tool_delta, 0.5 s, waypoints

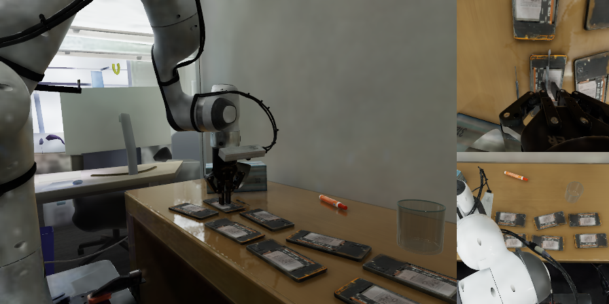R -20 249 906, -4 100 6, -86 0 -50, 19. Camera 272, 0 11 99, 100 4 0

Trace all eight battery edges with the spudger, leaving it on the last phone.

R498500474500500500509
